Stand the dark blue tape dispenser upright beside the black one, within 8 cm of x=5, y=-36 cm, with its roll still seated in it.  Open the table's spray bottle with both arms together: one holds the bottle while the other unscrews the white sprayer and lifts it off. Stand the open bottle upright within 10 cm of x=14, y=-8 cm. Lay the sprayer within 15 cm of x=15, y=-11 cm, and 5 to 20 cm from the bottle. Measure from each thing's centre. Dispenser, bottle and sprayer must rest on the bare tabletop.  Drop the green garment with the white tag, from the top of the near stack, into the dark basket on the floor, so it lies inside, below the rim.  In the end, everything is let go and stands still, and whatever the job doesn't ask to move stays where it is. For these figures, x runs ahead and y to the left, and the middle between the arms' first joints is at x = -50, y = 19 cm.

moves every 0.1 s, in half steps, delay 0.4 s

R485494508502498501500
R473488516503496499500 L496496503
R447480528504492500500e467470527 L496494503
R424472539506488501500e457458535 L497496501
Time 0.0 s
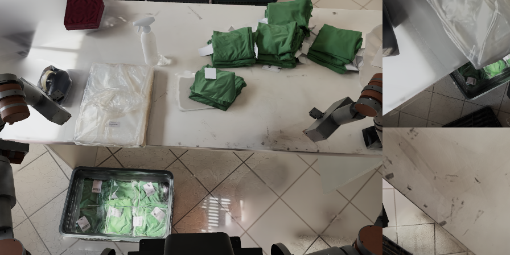C563 R608724363498595531574481565072e663707329 L394709370499596529577519439072e348698334

R410466545507484499500
R398460551509482500500
R393462553509482500500e421460540
R393464553508482502500e427456532
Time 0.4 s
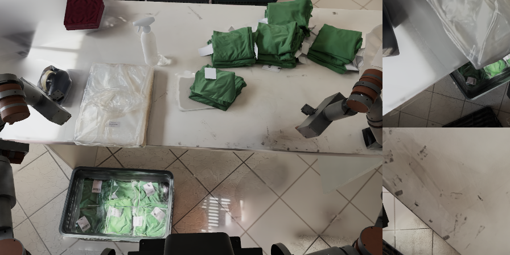C563 R597721368495594534570479569072e656704334 L394709370499596529577519439072e348698334

R395470554509482500500
R387472555509482500500
R387478555509482500500
R390484554509482500500
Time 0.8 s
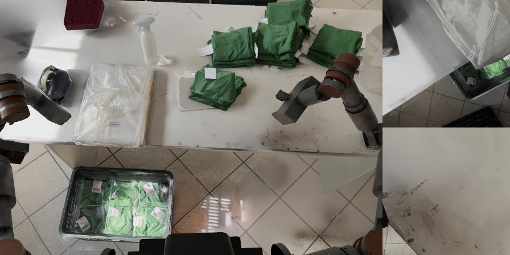C563 R574714380489592538559475577072e639697343 L394709370499596529577519439072e348698334

R388488553509482500500
R388492553509482500500
R403494549506484501500
R411494542506486501500
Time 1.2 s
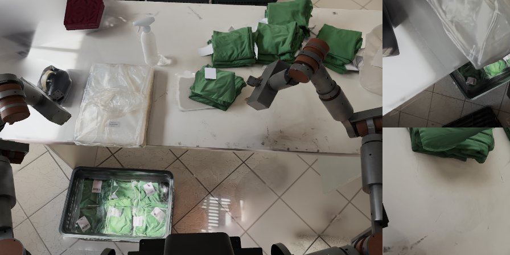C563 R553709391483589542549470582072e624693347 L394709370499596529577519439072e348698334

R437496530507492499500
R462498519503494499500
R481498511
hold
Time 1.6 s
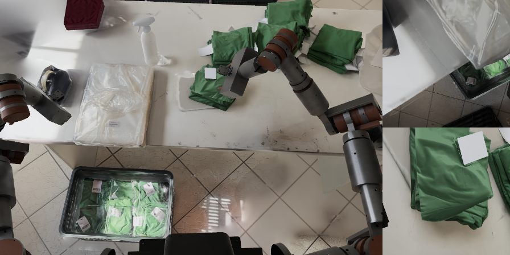C563 R527708403474585545536465587072e607690348 L394709370499596529577519439072e348698334

R504498502
R505498503
R504500502
hold
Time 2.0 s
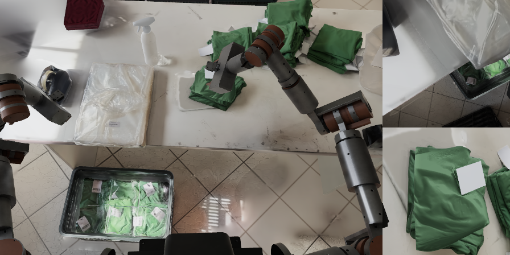C563 R522708405473585545533464587072e601689348 L394709370499596529577519439072e348698334

hold
hold
R504514500495502496500
R505528498490502493500
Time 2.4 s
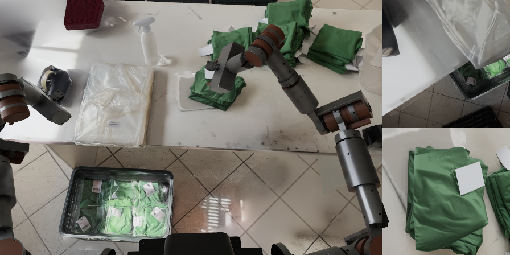C563 R522707406473585546533464587072e600689348 L394709370499596529577519439072e348698334

R508554493480502491500
R513574491471504486500
R513584491468504483500
R511586490468504483500
R507568495478504490500
R503554499487502494500
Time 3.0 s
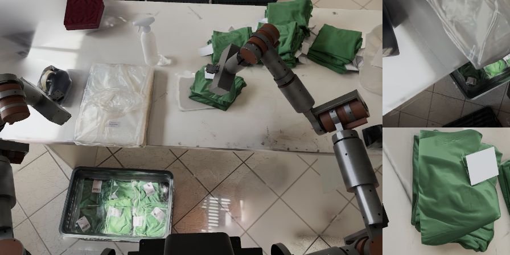C563 R524715405479591537533471590072e598689348 L394709370499596529577519439072e348698334

R501548503495500497500
R497544505
R497542505
R498534504
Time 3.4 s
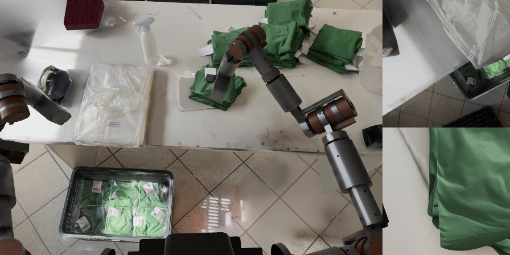C563 R526732404490598518533486593072e590690347 L394709370499596529577519439072e348698334

R499520502
R500506500
hold
hold
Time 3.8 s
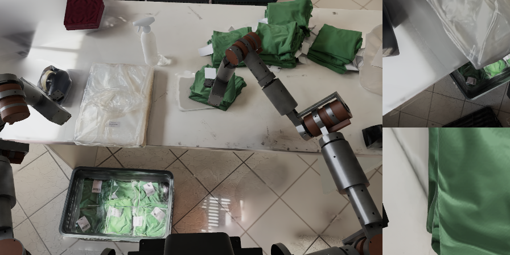C563 R526740405490598518533487593072e589694346 L394709370499596529577519439072e348698334

R500500500500500500460
R500500500500500500460
R500500500500500500460
R500500500500500500463
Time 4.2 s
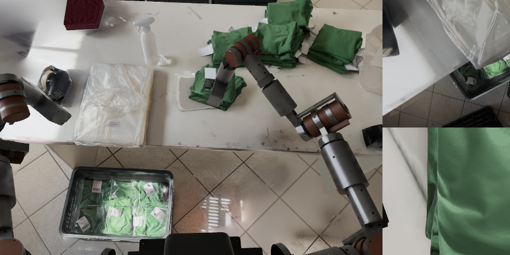C563 R526741405490598517533487593072e589695346 L394709370499596529577519439072e348698334

R500500500500500500479
R500500500500500500490
R500500500500500500490
R500500500500500500491
